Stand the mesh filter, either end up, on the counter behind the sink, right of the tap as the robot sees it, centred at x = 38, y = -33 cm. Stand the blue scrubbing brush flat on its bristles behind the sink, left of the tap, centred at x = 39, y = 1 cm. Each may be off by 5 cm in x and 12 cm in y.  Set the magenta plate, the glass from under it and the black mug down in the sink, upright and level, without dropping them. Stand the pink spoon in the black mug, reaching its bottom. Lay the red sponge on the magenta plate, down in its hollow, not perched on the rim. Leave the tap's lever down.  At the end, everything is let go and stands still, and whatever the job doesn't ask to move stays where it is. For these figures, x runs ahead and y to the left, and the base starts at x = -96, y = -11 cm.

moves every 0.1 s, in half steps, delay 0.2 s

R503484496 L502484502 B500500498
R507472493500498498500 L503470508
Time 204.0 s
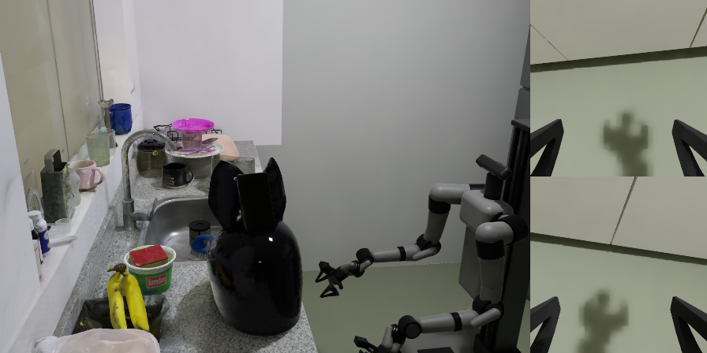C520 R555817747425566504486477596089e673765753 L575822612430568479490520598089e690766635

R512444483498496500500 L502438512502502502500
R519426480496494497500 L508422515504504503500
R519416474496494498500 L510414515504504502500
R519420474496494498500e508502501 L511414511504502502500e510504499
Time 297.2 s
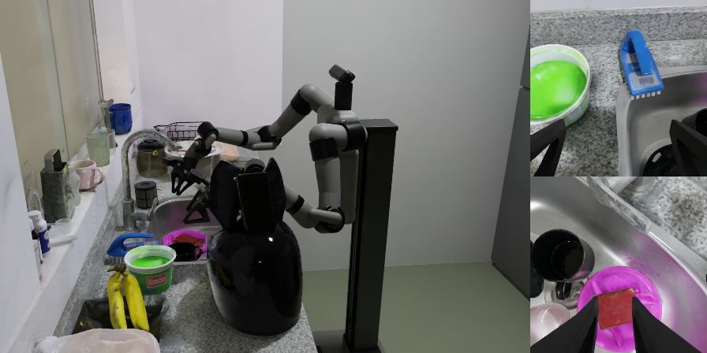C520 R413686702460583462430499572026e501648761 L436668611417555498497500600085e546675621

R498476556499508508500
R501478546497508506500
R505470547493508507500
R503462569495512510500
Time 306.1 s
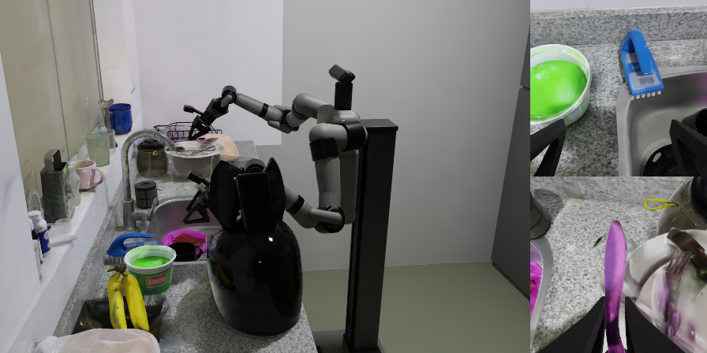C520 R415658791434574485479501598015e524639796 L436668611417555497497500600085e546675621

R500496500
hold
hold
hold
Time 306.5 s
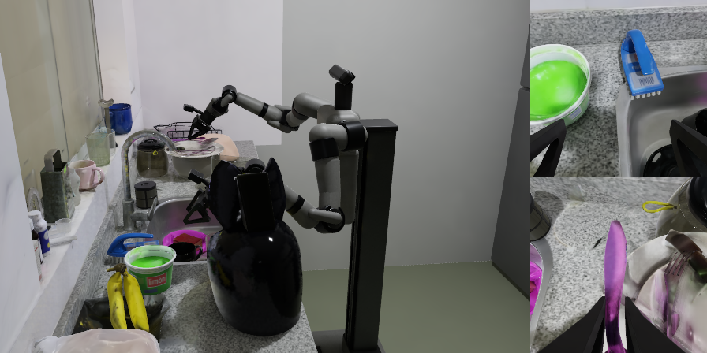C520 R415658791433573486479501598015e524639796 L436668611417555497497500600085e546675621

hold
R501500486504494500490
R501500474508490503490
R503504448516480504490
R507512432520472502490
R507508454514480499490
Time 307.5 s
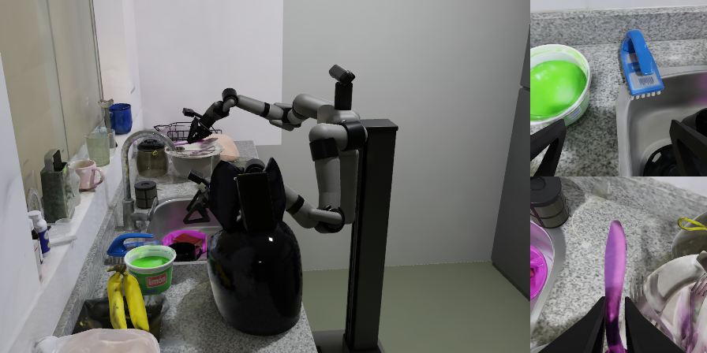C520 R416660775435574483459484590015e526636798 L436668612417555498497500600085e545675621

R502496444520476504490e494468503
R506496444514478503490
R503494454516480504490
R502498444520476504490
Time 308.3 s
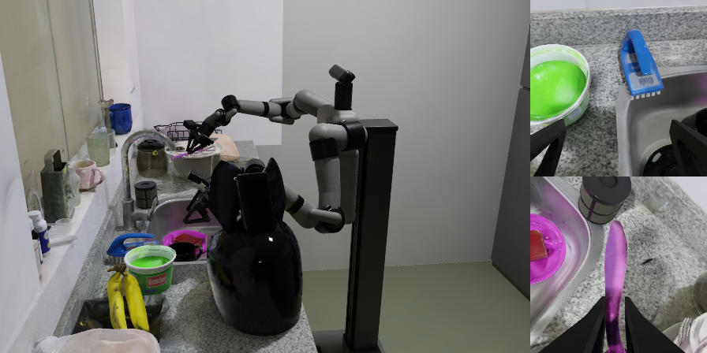C520 R418663757438576482438466571015e523629797 L436668612417555498497500600085e545675621

R501492446512480505490
R500496438520476506490
R506500442512478501490
R502494442512478503490
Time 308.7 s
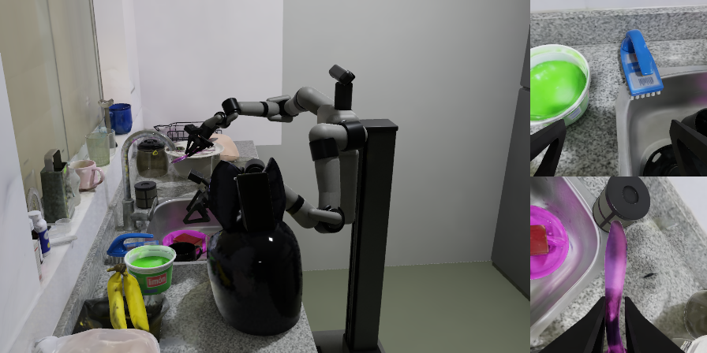C520 R419664746439577483430457557015e521626795 L436668612417555498497500600085e545675621

R498498440520474504490
R501504448512480501490
R497502451512482503490
R495508445520476504490
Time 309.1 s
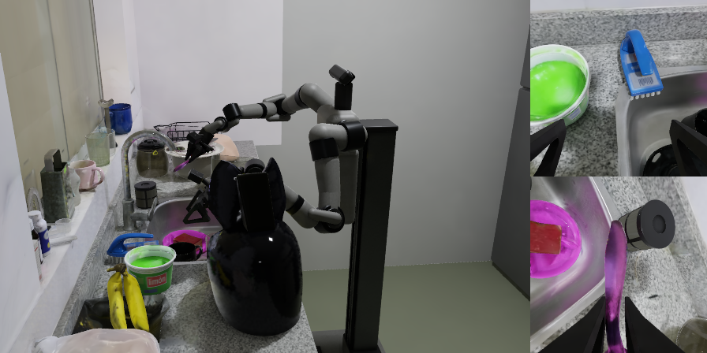C520 R420666734441579480422452540015e517624792 L436668612417555498497500600085e545675621

R501510450512480501490
R497508451512480503490
R493514449520476504490
R501516454514482499490
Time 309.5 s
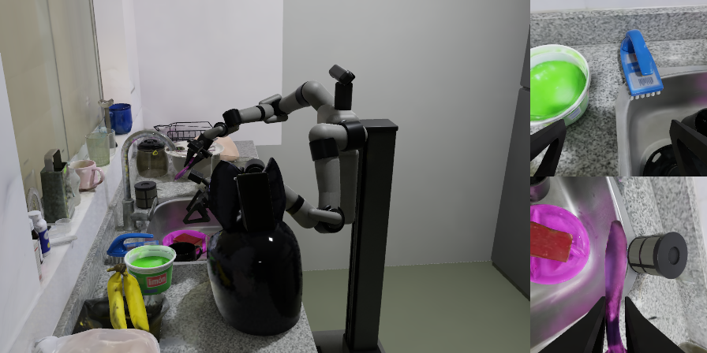C520 R419668724441579481419445522015e512623787 L436668611417555498497500600085e545675621

R499512450512480501490
R491516447520474504490
R498516460514482501490
R501514448512480501490
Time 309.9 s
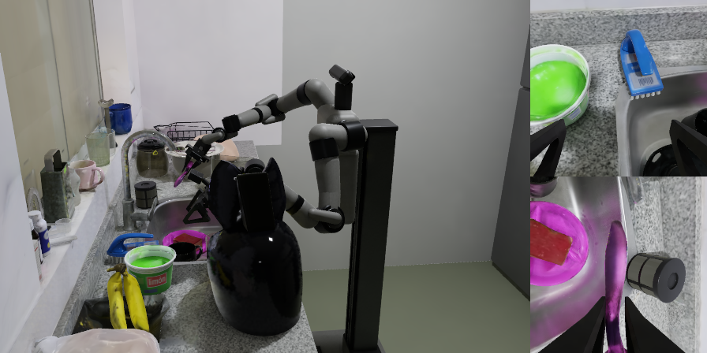C520 R419672716444580481418443506015e509622783 L436668612417555498497500600085e545675621

R495518443520474504490
R498516456514482501490
R501514450514480501490
R495518445520476504490
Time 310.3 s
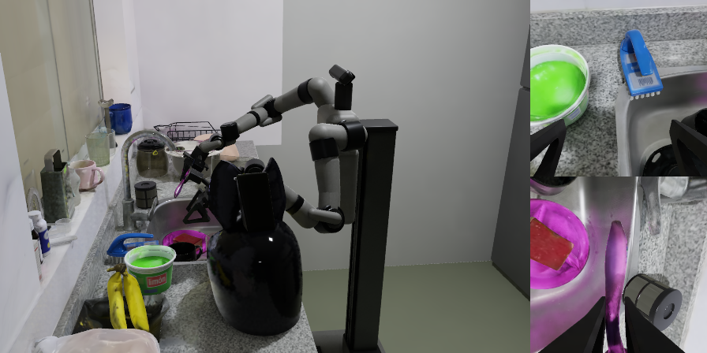C520 R419677706445582482419443487015e505622777 L436668612417555498497500600085e545675621

R498518460514482501490
R501514448514480501490
R495522445522476502490
R500518458514482501490
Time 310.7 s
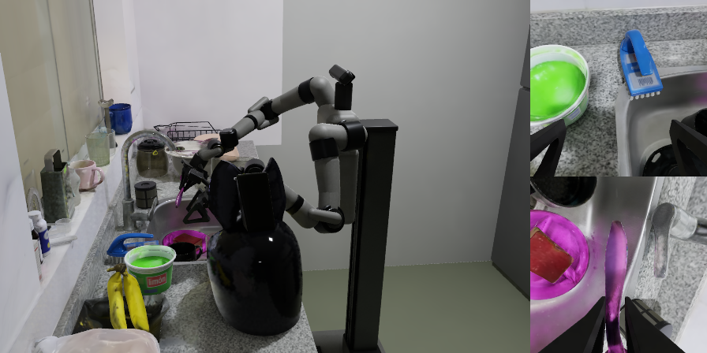C520 R419681697446583482423444471015e501622770 L436668612417555498497500600085e545675621

R505514446512478501490
R497520445520474504490
R498518460516482502490
R503516448514480501490
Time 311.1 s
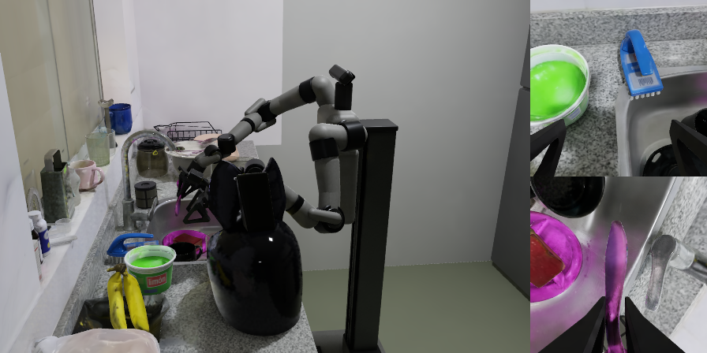C520 R418686687448584485430447451015e498622762 L436668612417555498497500600085e545675621

R497524443522474504490
R500520464516484502490
R508530461514482499490
R501548464518476502490
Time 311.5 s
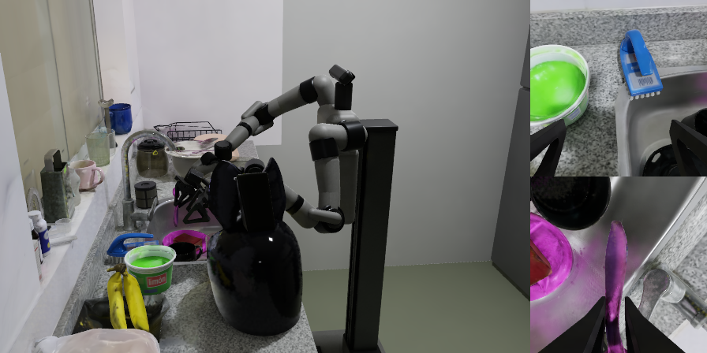C520 R418690679448584486438452438015e495623755 L436668612417555498497500600085e545675621

R500542480516484502490
R508548479510486501490
R503560486514484503490
R503568490514484501490
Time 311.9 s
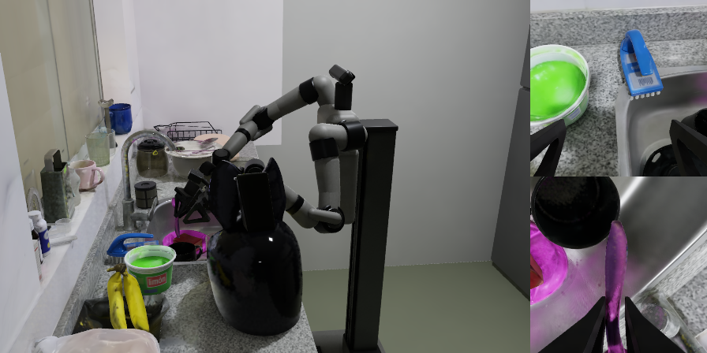C520 R418698674449585487447457427015e494626748 L436668612417555498497500600085e545675621

R509572489512484499490
R505564486510484503490
R505552490508488503490
R507548493504492500490
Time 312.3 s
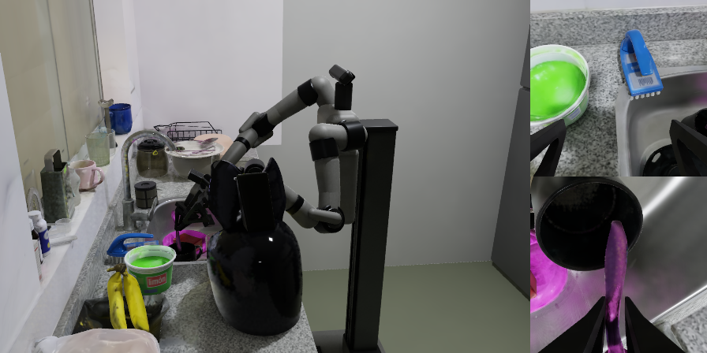C520 R418711672449586489455463418015e494631742 L436668612417555498497500600085e545675621

R503538492504494500490
R505534494
R503524492
R501518492
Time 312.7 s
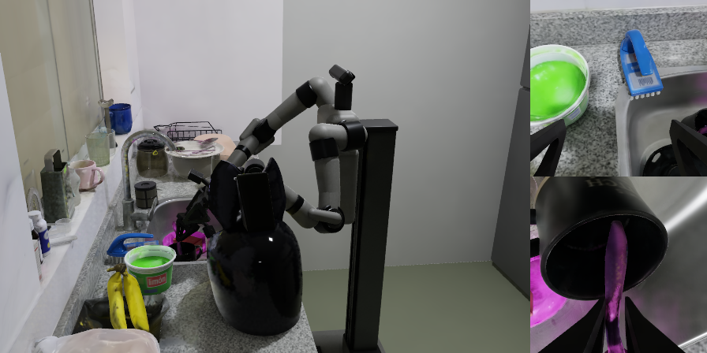C520 R419721672450586490459467415015e495635737 L436668612417555498497500600085e545675621

R501516494
R503516494
R502512496
R500512496
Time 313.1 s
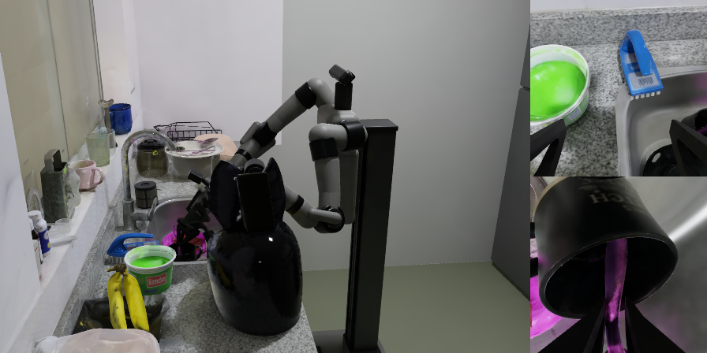C520 R419725671450586490459466415015e496638734 L436668612417555498497500600085e545675621

R498512498
R500510496
R502504496500498502515
R500498496500498502515
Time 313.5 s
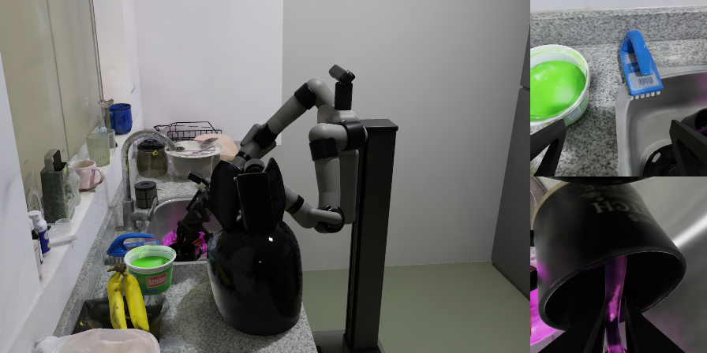C520 R419727671450586490459466415015e496639733 L436668612417555498497500600085e545675621

R500498498502500502513
hold
hold
hold
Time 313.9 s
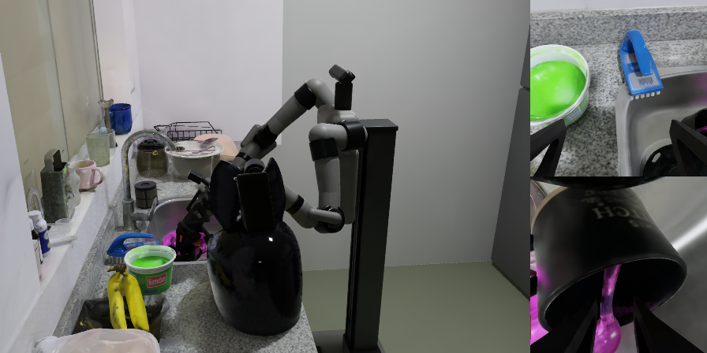C520 R419728671450586490460466415028e496639733 L436668612417555498497500600085e545675621

hold
hold
hold
hold
hold
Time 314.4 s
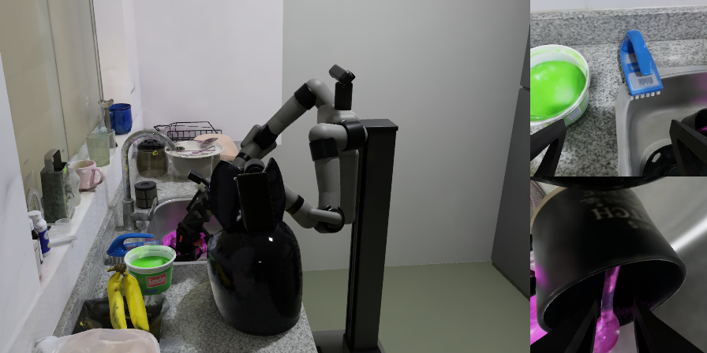C520 R419728671449586490460466415028e496639733 L436668612417555498497500600085e545675621

R500486500
R500474500
R498450502
R491430513
R494418523498506500500
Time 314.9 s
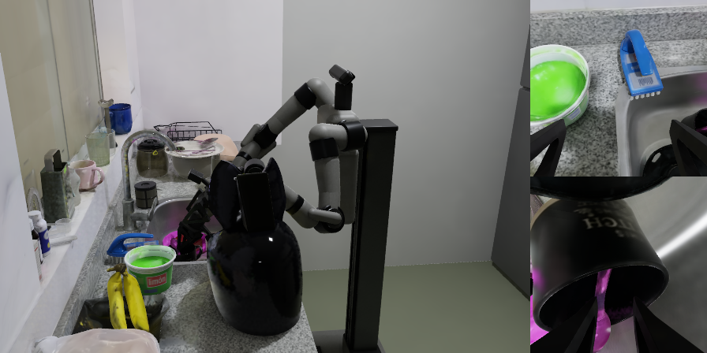C520 R421724668450586488461466414028e496638734 L436668612417555498497500600085e545675621

R499416528494510497500
R508418543490516495500
R511416555486520497500
R518416566484526494500
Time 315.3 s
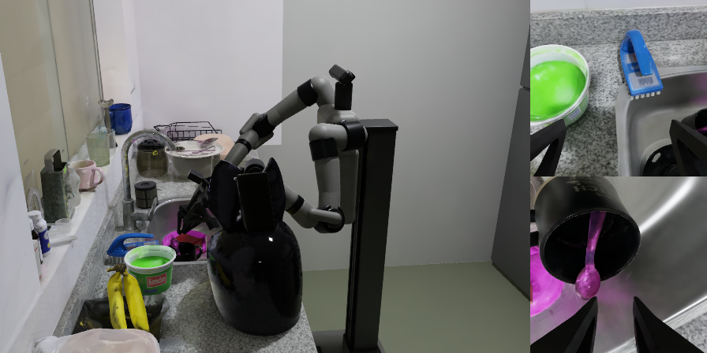C520 R422709670450586487458463417028e494630744 L436668612417555498497500600085e545675621

R521416574483530492500
R521414570480528494500
R517412570480528494500
R513434555486522495500
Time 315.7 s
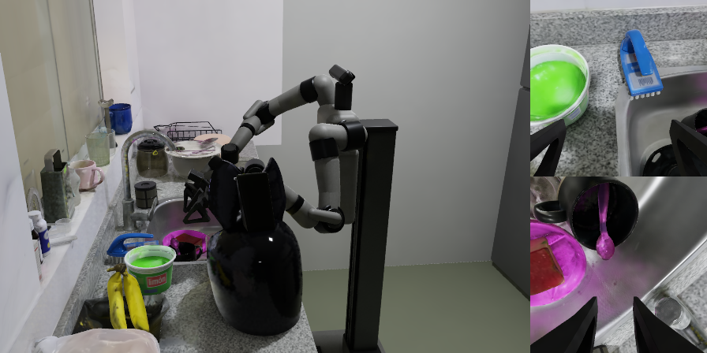C520 R428690682452586484441455433028e497620760 L436668612417555498497500600085e545675621

R506454541492516497500
R504478522496508498500
R503492506
R498496504
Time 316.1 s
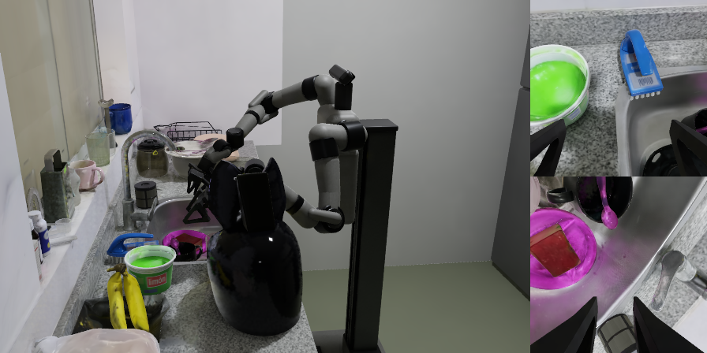C520 R430681690452586484434452443028e501615769 L436668612417555498497500600085e545675621

R500496500
R500496502
R500496502
R498494500
R498496500
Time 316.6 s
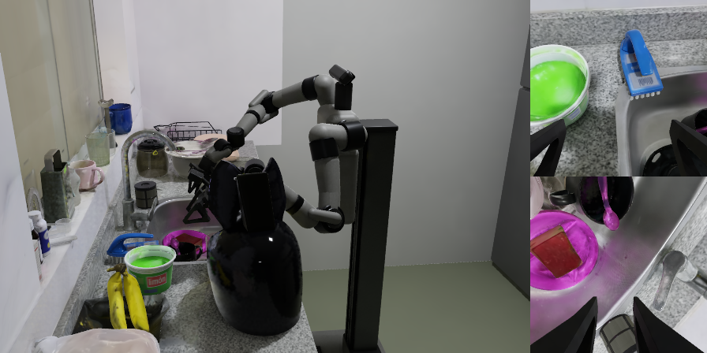C520 R430681690452586483433452443028e501614769 L436668612417555498497500600085e545675621

hold
hold
hold
hold
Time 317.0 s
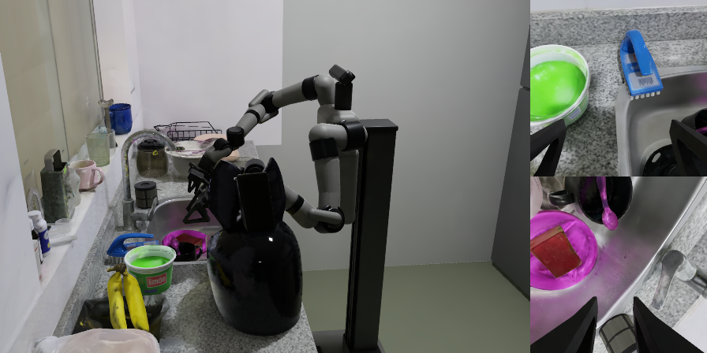C520 R430680690452586483433452443028e501614769 L436668612417555498497500600085e545675621

hold
hold
hold
hold
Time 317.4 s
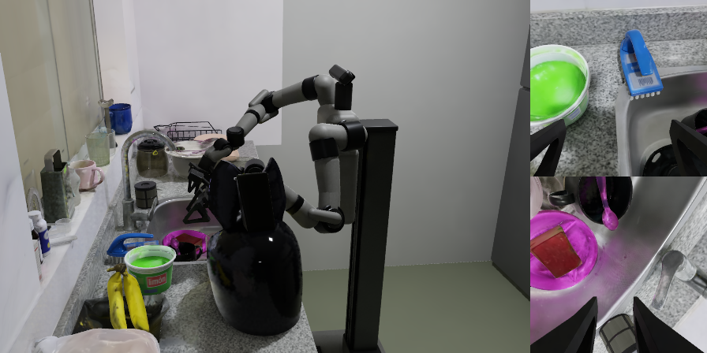C520 R430680690452586483433452443028e501614769 L436668612417555498497500600085e545675621

hold
hold
hold
hold
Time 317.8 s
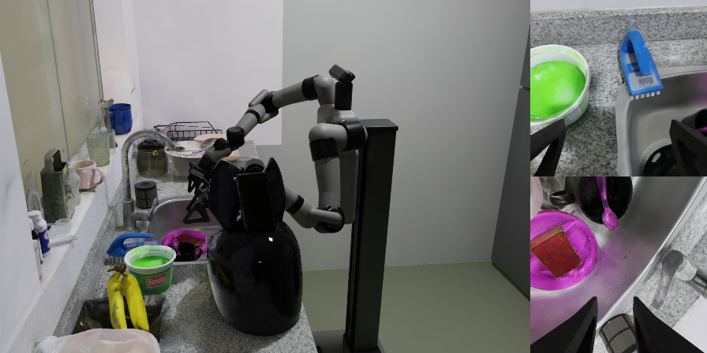C520 R430680690452586483433452443028e501614769 L436668612417555498497500600085e545675621

hold
hold
hold
hold
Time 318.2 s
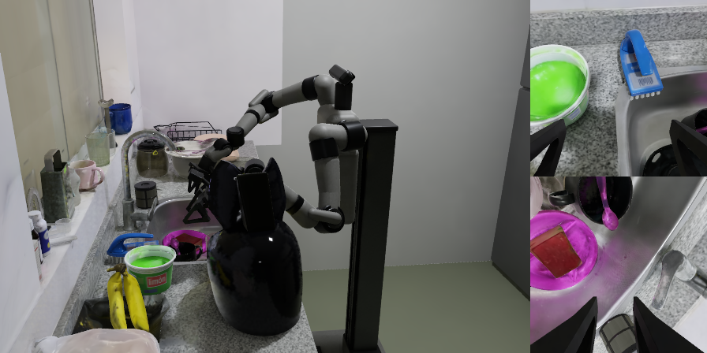C520 R430680690452586483433452443028e501614769 L436668612417555498497500600085e545675621

done
